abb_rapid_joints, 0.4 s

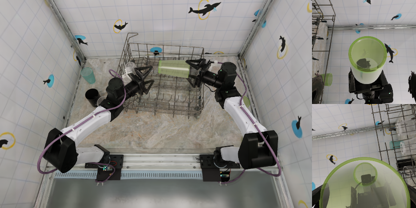R joints 8 74 52 17 -49 95, 359 -128 325, 55 83 -6, -15 3 -99, 81. L joints -32 72 46 27 18 -90, 329 41 322, 65 -76 2, -1 1 100, 95. Camera -177 -10 954, 49 4 -87, 1 -100 -4
T_ROB_R: MoveAbsJ [7.9,73.9,52.3,16.6,-49.4,95.4], vmax, fine, tool0;
T_ROB_R: g_MoveTo 81.2;
T_ROB_L: MoveAbsJ [-32.4,72.2,45.7,27.2,18.1,-90.1], vmax, fine, tool0;
T_ROB_L: g_MoveTo 95.1;

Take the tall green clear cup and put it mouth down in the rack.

T_ROB_R: MoveAbsJ [7.9,73.9,52.3,16.6,-49.4,95.2], vmax, fine, tool0;
T_ROB_R: g_MoveTo 40.0;
T_ROB_L: MoveAbsJ [-32.6,71.6,45.6,26.9,17.6,-89.8], vmax, fine, tool0;
T_ROB_L: g_MoveTo 95.4;
